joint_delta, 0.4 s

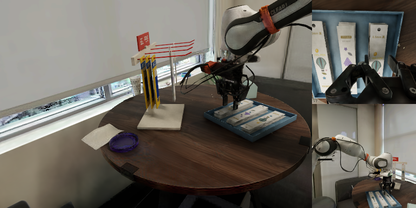R joints 6 18 -15 -102 4 119 96, 632 -78 39, 0 -1 -100, 97 -26 0, 47. Camera 302 626 386, 67 -63 -39, -71 -70 -9

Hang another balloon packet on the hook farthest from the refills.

R500496500490502509499499
